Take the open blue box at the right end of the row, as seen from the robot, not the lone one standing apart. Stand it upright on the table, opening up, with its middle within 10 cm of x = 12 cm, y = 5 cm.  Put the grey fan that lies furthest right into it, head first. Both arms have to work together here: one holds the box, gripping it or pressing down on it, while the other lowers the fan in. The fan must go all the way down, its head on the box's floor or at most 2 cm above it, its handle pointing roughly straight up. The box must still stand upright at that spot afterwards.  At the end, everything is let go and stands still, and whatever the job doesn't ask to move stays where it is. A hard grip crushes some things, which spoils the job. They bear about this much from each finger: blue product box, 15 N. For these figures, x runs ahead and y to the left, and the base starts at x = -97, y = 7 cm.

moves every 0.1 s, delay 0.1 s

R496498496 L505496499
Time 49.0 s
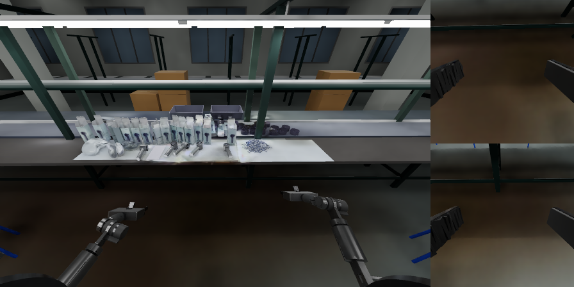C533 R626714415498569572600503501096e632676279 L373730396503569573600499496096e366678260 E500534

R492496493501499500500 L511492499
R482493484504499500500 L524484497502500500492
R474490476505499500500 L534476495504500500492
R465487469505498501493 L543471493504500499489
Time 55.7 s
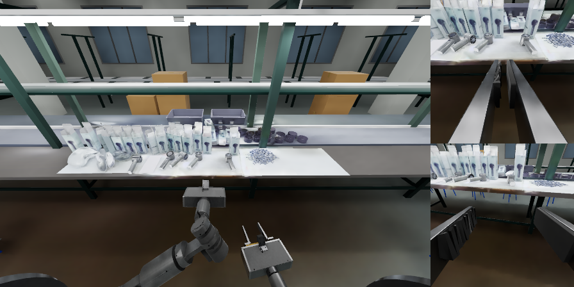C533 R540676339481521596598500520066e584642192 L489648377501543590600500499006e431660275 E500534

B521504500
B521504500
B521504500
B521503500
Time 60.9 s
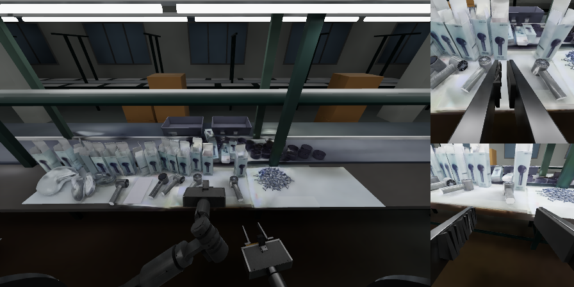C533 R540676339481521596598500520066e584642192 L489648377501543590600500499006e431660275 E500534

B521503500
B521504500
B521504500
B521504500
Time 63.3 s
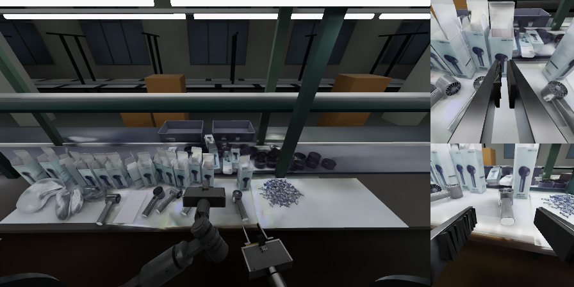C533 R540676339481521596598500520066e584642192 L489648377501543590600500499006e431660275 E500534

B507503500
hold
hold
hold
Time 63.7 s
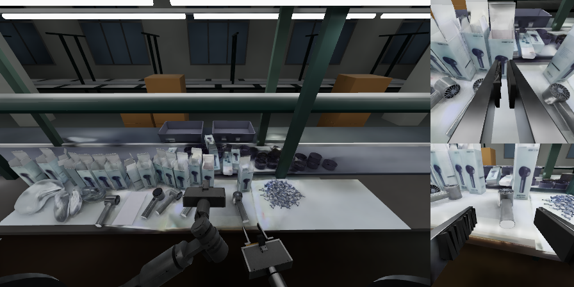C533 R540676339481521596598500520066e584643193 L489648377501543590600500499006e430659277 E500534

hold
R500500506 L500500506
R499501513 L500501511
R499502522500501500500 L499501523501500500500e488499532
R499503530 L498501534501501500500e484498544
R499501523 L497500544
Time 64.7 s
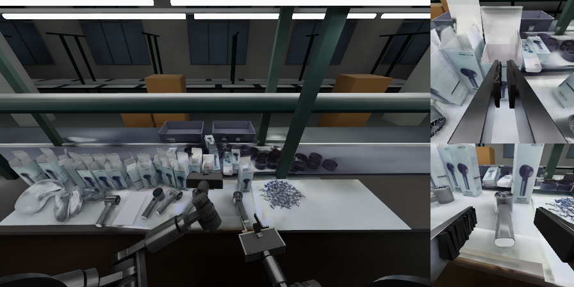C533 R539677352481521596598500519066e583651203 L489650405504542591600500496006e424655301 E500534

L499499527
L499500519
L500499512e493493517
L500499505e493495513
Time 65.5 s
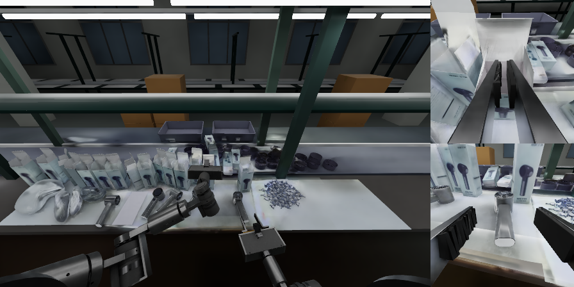C533 R539677352481521596598500519066e583651203 L489649414503542591600500496006e421650310 E500534

L500500500500500500540
L500500500500500500526
L500500500500500500512
hold
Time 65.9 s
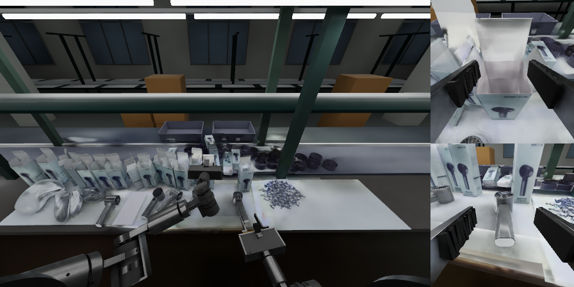C533 R539677352481521596598500519066e583651203 L489649414503542591600500496058e421650310 E500534

hold
hold
hold
L500500495
L500500490
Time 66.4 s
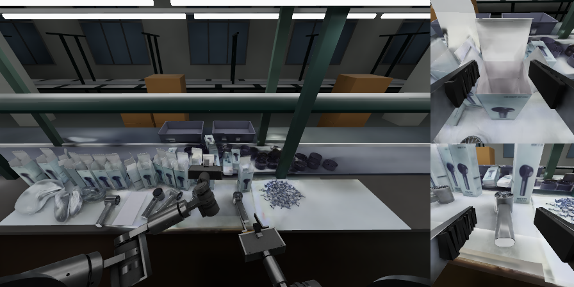C533 R539677352481521596598500519066e583651203 L489649413503541591600500496058e421651310 E500534

L500500482
L499499475e493507496
L500506481e490506499
L500512489
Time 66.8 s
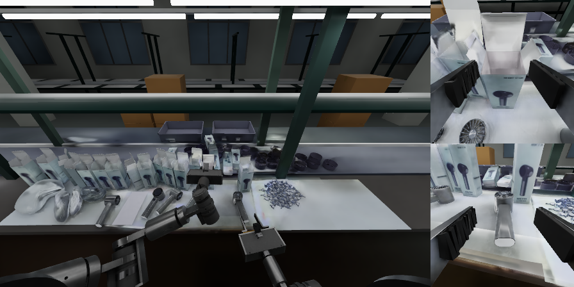C533 R539677352481521596598500519066e583651203 L489650405503541591600500496058e419653307 E500534

L499523494500500500513
L500533498500500500513
L499532499500500500509
L499528499500500500507e490504501
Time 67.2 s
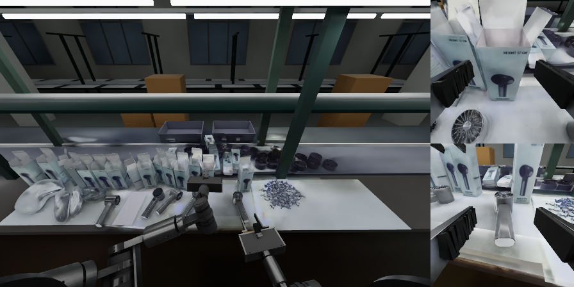C533 R539677352481521596598500519066e583651203 L489661403504541591600499496076e416656305 E500534

L500519500e492501504
L499510501
L500504500
hold
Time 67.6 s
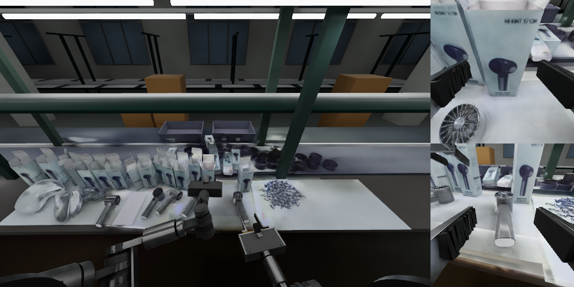C533 R539677352481521596598500519066e583651203 L489667403504541591600500496078e414658305 E500534

hold
hold
R500506503 L500502501503500500500
R499511506 L500503502506500500500
R499518510499500500493 L499506504510499500500
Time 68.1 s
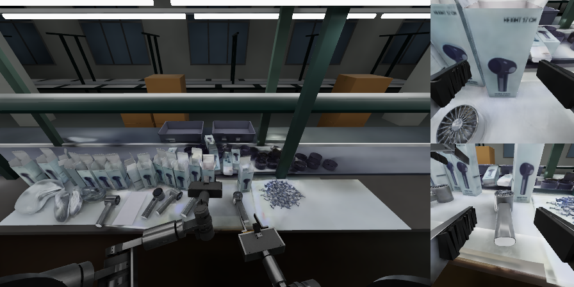C533 R539680353481521596598500519066e582652205 L489668404504537593600500496078e413658305 E500534

R498525513499501500493 L499508506513499500500
R498523511500501500493 L499508508510500501500
R499519509500500500494 L500506510506500501500
R499514507500500500494 L500504514
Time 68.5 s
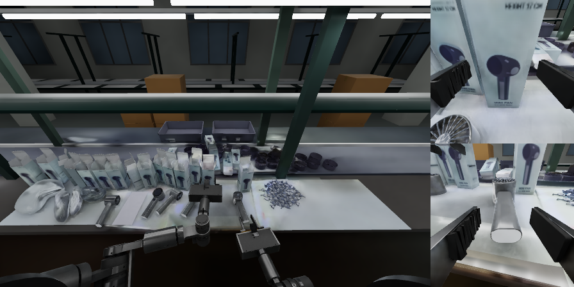C533 R538690358482522596598500519055e581655210 L489671407503522597600500497078e411659305 E500534

R499510505 L500503518
R500505502 L500502515
L500501512
R500500500500500500460 L500500506500500500495
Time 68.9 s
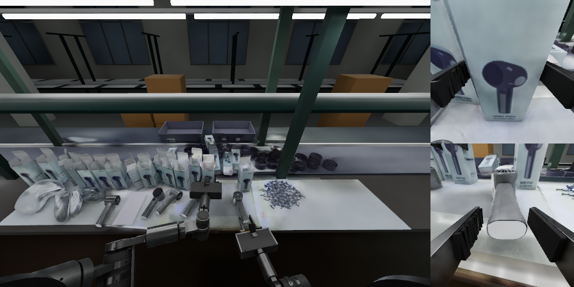C533 R538692359482522596598500518051e580656212 L489672414503522598600501497078e412657308 E500534

R500500500500500500460 L500499501500500500495
R500500500500500500466 L500500500500500500495
R500500500500500500466 L500500500500500500495
R500500500500500500466 L500500500500500500495
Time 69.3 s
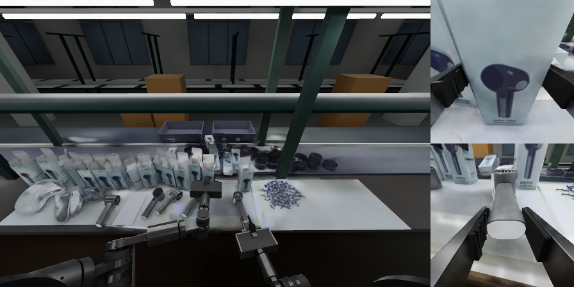C533 R538692359482522596598500518035e580656212 L489672414503522598600501497071e412656308 E500534

L500500500500500500495
L500500500500500500495
L500500500500500500495
L500500500500500500495
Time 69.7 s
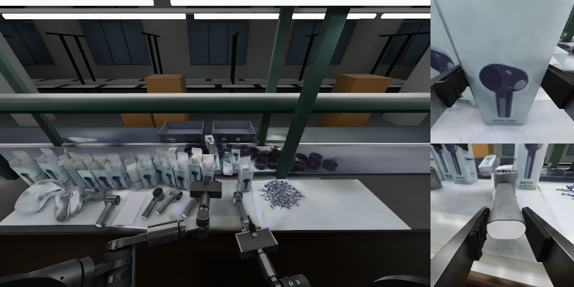C533 R538692359482522596598500518035e580656212 L489672414503522598600501497069e412656308 E500534

L500500500500500500508
hold
hold
hold
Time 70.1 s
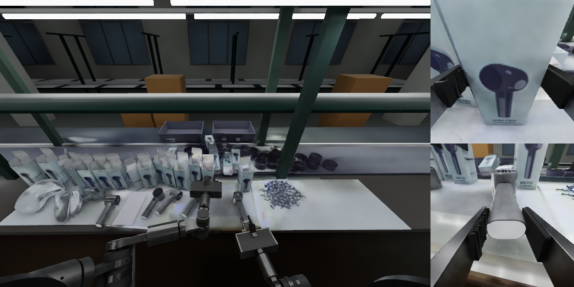C533 R538692359482522596598500518036e582657212 L489672414503522598600501497069e412656308 E500534

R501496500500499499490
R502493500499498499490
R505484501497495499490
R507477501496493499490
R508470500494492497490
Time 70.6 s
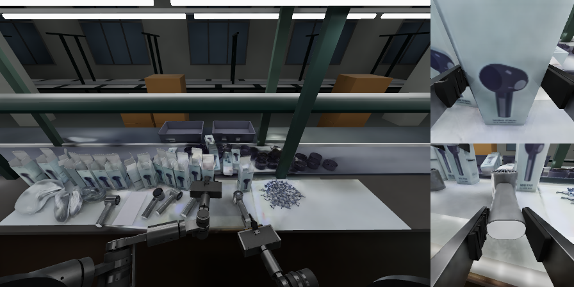C533 R540686359476527593597500525022e591662215 L489672414503522598600501497069e412656308 E500534

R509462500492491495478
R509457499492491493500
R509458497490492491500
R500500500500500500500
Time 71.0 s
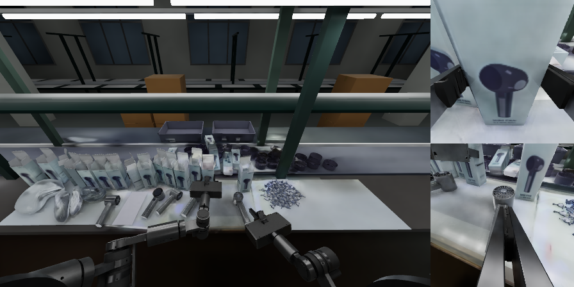C533 R544670358468543584592493538000e599669222 L489672414503522598600501497069e412656308 E500534

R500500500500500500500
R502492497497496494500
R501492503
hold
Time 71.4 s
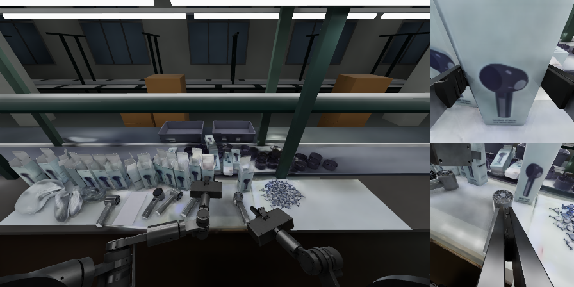C533 R544670358468543584592493538000e592666221 L489672414503522598600501497069e412656308 E500534

Re505504504
R499502497501501501514
R498504495503502502509e502494484
R497510489506505505525e504487470
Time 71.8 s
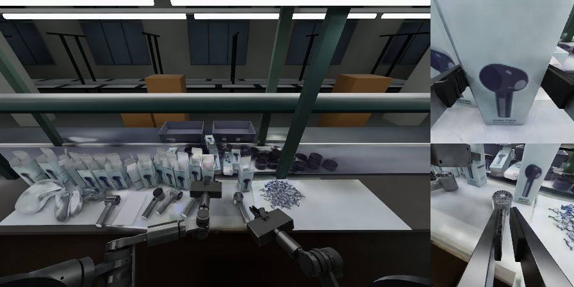C533 R544670357469540586593494537010e593664217 L489672414503522598600501497069e412656308 E500534

R496514484509508507525
R495517482508507506525
R495515484507506506520
R496511490505504504511
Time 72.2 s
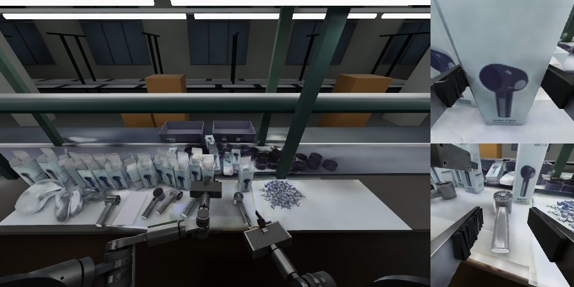C533 R542675351476524594597499525055e592657205 L489672414503522598600501497069e412656308 E500534

R497508494502502502507
R499503497
hold
hold
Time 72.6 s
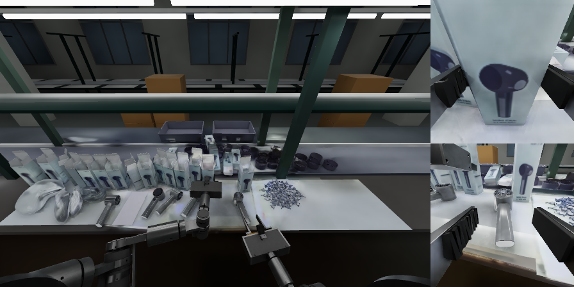C533 R542677350478522595597500523061e590654202 L489672414503522598600501497069e412656308 E500534

hold
R499506502
R499512505
R499522510500499500500
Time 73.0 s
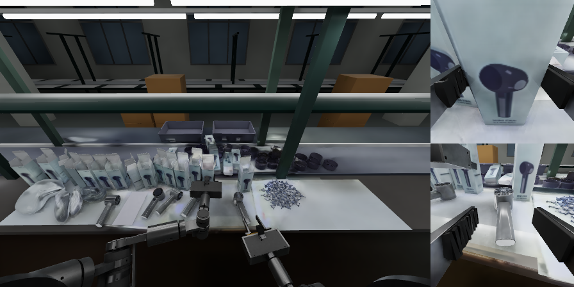C533 R541680351478522595597500523061e590656204 L489672414503522598600501497069e412656308 E500534

R498531513
R499527513501499500492
R498520511501499500492
R498515508500499500494
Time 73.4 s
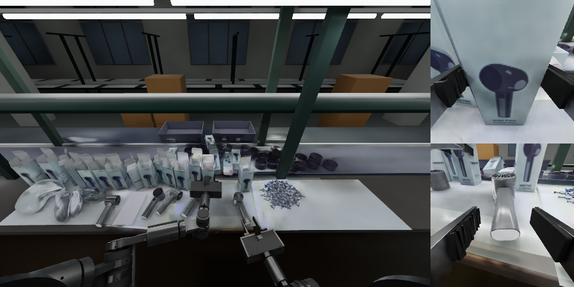C533 R541692356476521595597500524055e592660210 L489672414503522598600501497069e412656308 E500534

R499511506500500500495
R500505504500500500460
R499501501500500500460
R500500500500500500466
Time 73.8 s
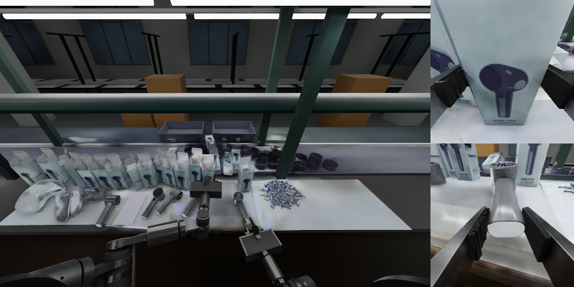C533 R540695357476521595597500524036e592662213 L489672414503522598600501497069e412656308 E500534

R500500500500500500466
R500499500500500500466
hold
hold
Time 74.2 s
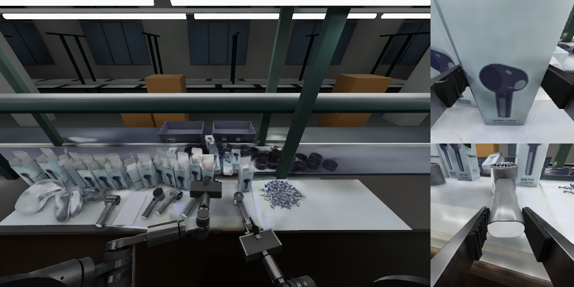C533 R541695357476522595597500524035e593662213 L489672414503522598600501497069e412656308 E500534

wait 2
R500499500500499500490
R501498500499498500490
R504495501498497499490
R506492502498495498490
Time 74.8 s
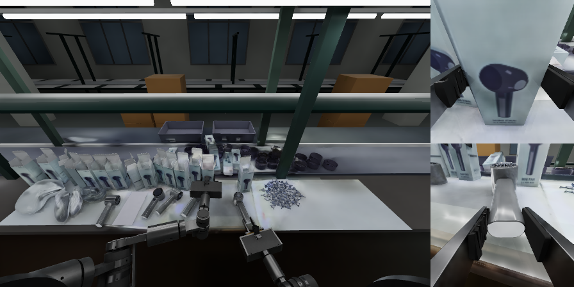C533 R541694357474524593596500527036e598664214 L489672414503522598600501497069e412656308 E500534

R507489502498493498490
R509488503497491498490
R511484504496489497490
R512481505496488496490
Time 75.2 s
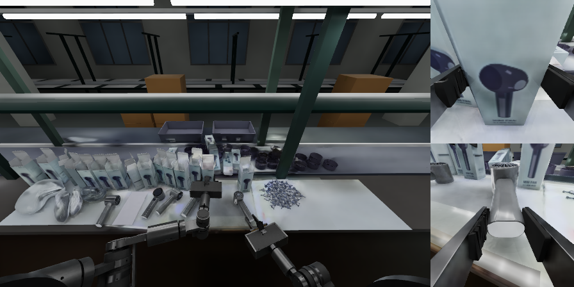C533 R545689358462531587592499540036e616671224 L489672414503522598600501497069e412656308 E500534

R513481507496487496490
R514480508495486496490
R513477508494487495490
R512475507494488494490e527502552 Le498497505
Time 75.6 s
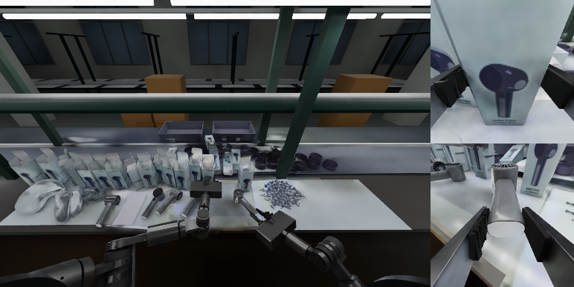C533 R550680361448541575582499558036e637676245 L489672414503522598600501497069e412656309 E500534

R510470505493489494490e511501552 Le498497506
R509467503492491493490
R506464503492491493490
R502476501496496496490e462488506
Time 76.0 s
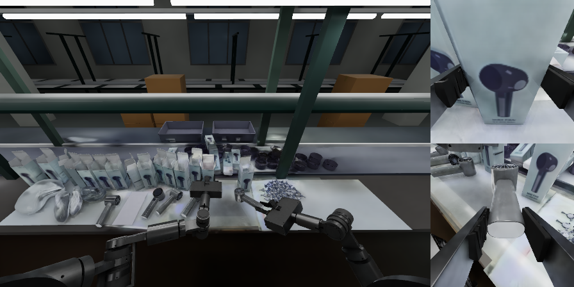C533 R553669361442556559571501570036e637677264 L489674414503521598600500497069e412655309 E500534

R502475500496497495490e463482509 L500498500
R499483494495498496490
R500474500496498495490
R500483494495498495490 L500505499
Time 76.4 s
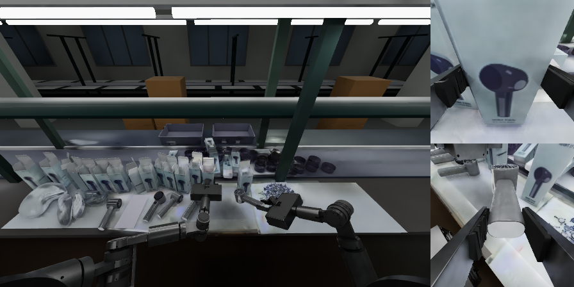C533 R554670360445565552569500573036e629677274 L489680414503522598600500497069e412656308 E500534

R500474496497499494490e508470534 L500506499
R500467491491498490490e508460566 L499508500
R501458496493499488490 L499507500
R498457495493499488490 L499508500
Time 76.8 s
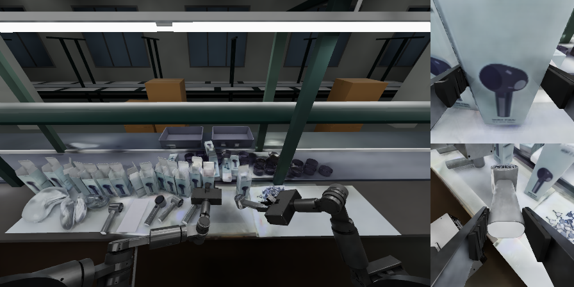C533 R554667358453577543567500574036e626672295 L489689414503522598600500497069e414658307 E500534

R497458494492498489490 L499508500
R494459496492497490490 L500506498
R494460496492498489490 L501500495
R493462496492498489490 L507498486
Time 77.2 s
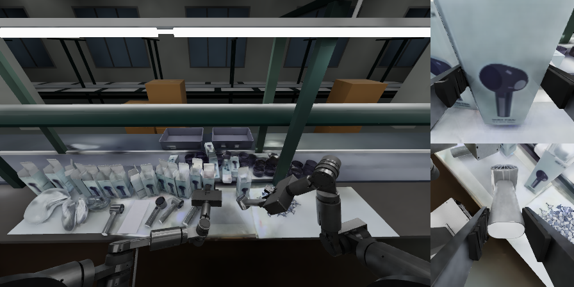C533 R552651354467590529565499576036e609655320 L489688413503521598600500497069e415657306 E500534

R493463496492498489490 L512500479
R493464496491498489490 L520503471500506500500
R493465496491498489490 L527506465500511500500e489508492
R492467497491498489490e480452525 L528509464499513500500e484508494
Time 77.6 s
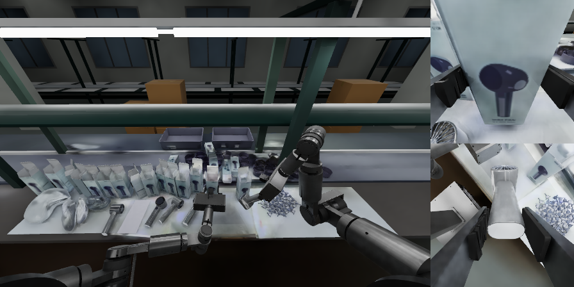C533 R549636352483597515562499578036e594637335 L498686401511522597599500489069e413659303 E500534

R495482499496499494490e493472515 L516507480500509500500
R501495501 L502508497
L500508501
L501508500
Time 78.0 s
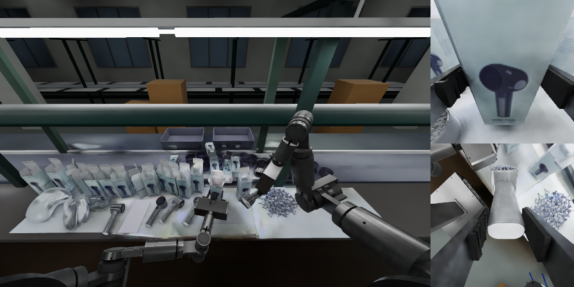C533 R548631352487599511561499579036e590628339 L501686396518522596598500481069e410661302 E500534

L501508500
L501507500
L501504500
L500503500
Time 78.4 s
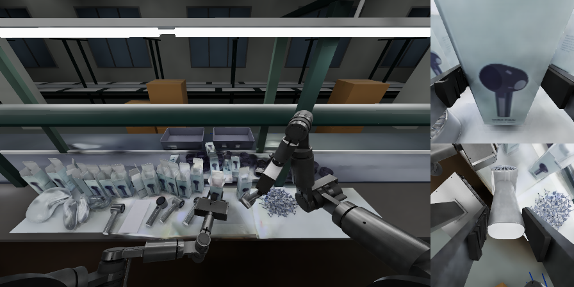C533 R548631352488599511561499579036e590628339 L501688396518522596598500481069e410661302 E500534

hold
hold
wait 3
R498498501499500499490 L504500495500502500500
R497496502498499498490 L508500490500504500500
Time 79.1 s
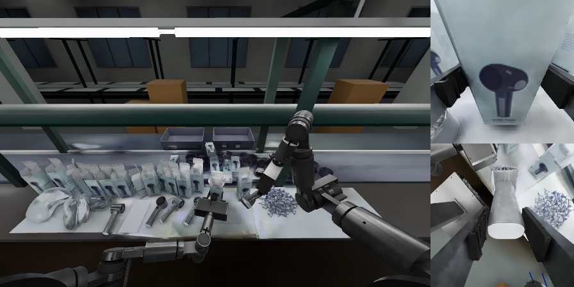C533 R548631352489599510562499579036e589627340 L502688395520522596598500480069e409661302 E500534

R493490504497499497490 L517500481500508500500
R489486506496499495490 L525501472500512500500
R485482508495498492490 L527502467499513501500
R480480510494498492490 L529501465499514501500
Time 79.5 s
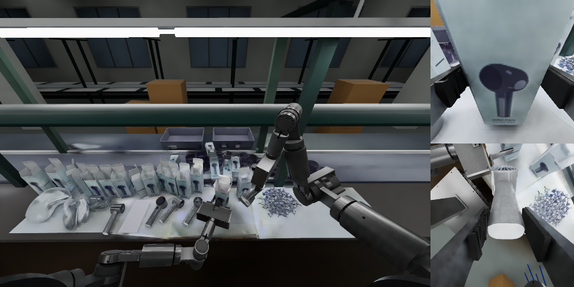C533 R543628355497600504560499580036e585621341 L513691383535522591593500464069e407662300 E500534

R488485504496499495490 L516498480500508500500
R486491504495498493490 L513499484500507500500
R478492511492497490490 L522500475500511500500
R474496510491497490490 L516501480500508500500
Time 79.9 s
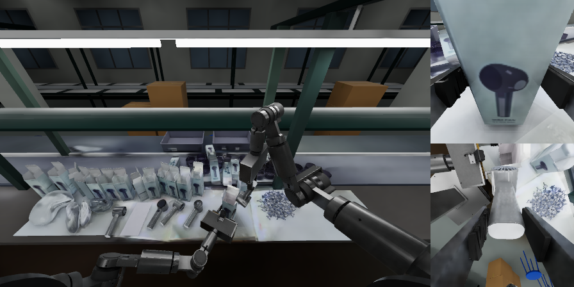C533 R537630360509599495558498581036e570616334 L522697372549522584586500450069e406664298 E500534

R471505508491497490490e422466442 L510507487500505500500
R474508504493497492490e447465457 L505508494
R477513501492496492490e468462471 L501508499
R486505499495498497490
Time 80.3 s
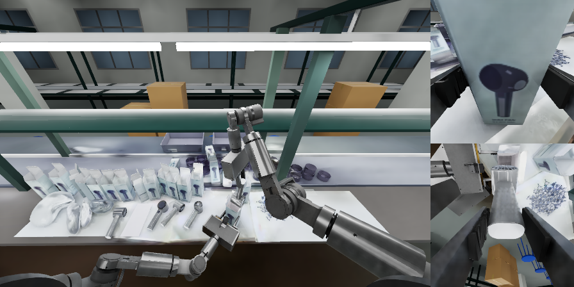C533 R527638364522597486556500583036e551609321 L524705369553522582584500446069e406665298 E500534

R493501500498499498490 L500498500
R497500501
Re503499503
Re504502504
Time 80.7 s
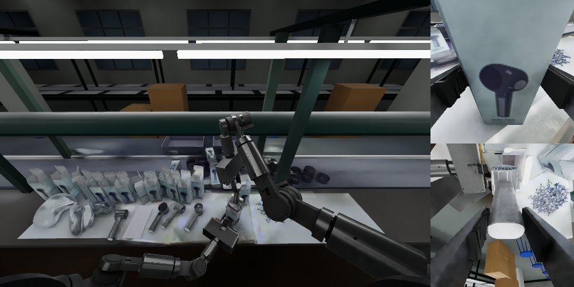C533 R525642364524596485555500583036e548606318 L524708369553522582584500446069e408664297 E500534

Re504502504
R498504503
R496509506
R498517509499499500490
R501524513e513503513
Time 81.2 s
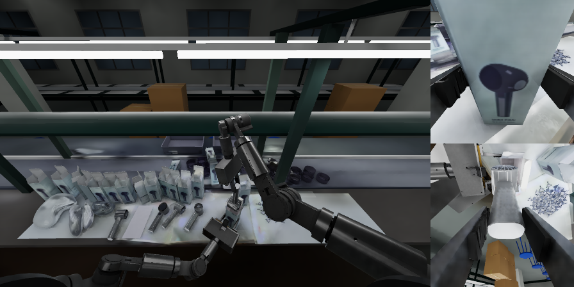C533 R524646366523596485554500584036e549606319 L524709369553522582584500446069e408664297 E500534

R508517517e515502515
R514508521
R510503516
R509498512 L501498499
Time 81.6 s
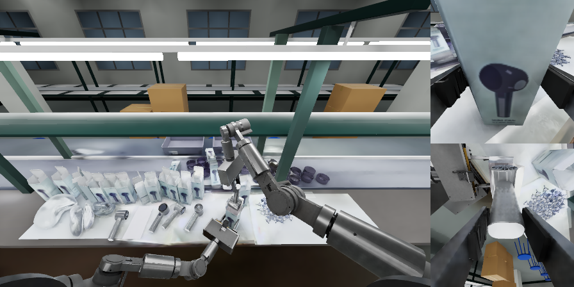C533 R528654374524596485554500584036e553607323 L524711369553522582584500446069e409664296 E500534

R501500502
R496497492
R492500487
R490501486e499508495 L499502500
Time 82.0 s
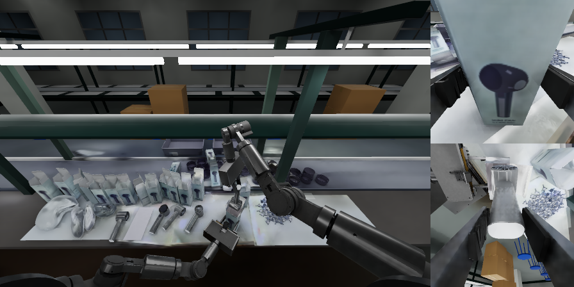C533 R527656372523596484554500584036e553609322 L525713369553522582584500446069e410664296 E500534

R494508492e503510499 L499502500
R501515499
R500517499
R500517500
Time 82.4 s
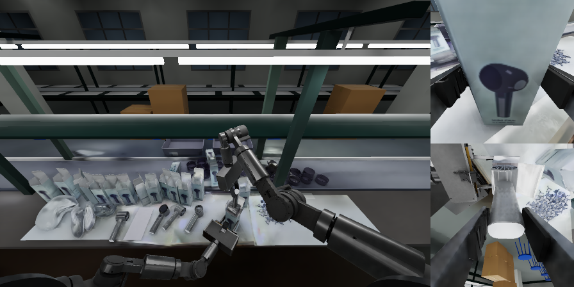C533 R525662370523596485554500584036e553613321 L524714369553522582584500446069e410664296 E500534

R501518500
R501520499
R500530499e509514501
R500540500e511516501
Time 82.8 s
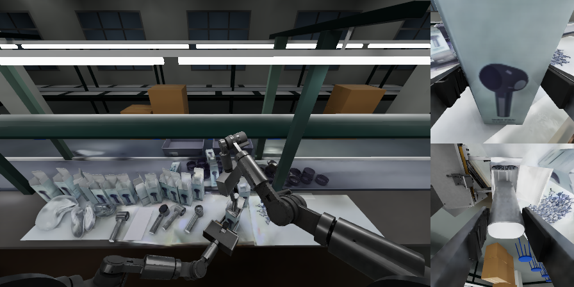C533 R525672370523596485554501584036e554617320 L524714369553522582584500446069e410664296 E500534

R503541500
R501540499
R500531499
R501522499
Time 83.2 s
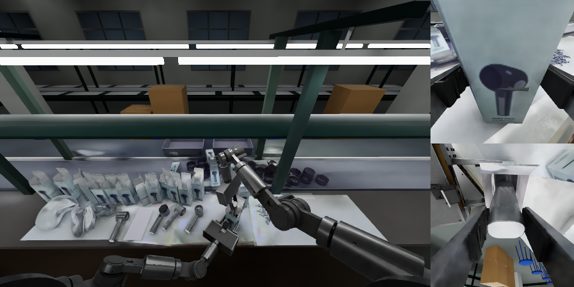C533 R525689370524596485554500584036e557623320 L524714369553522582584500446069e410664296 E500534

R501516499
R501511499
R500505500
hold
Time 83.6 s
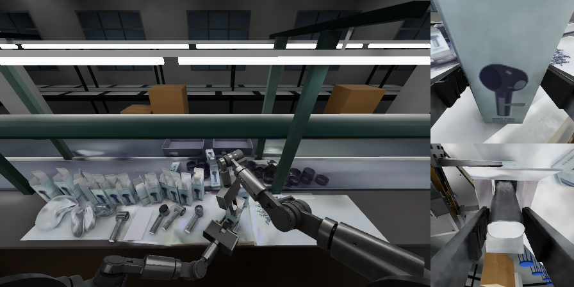C533 R525694370524596485554500584036e558624320 L524714369553522582584500446069e410664296 E500534

hold
hold
R500499500
R500498500
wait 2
R500499500500500500522
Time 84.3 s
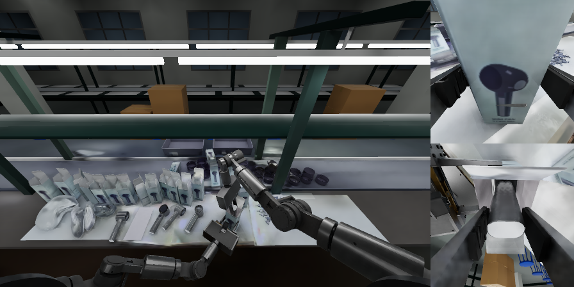C533 R526694370524596484554500584036e558624320 L524714369553522582584500446069e410664296 E500534

R500499500500500500522
R500499500500500500512
hold
hold
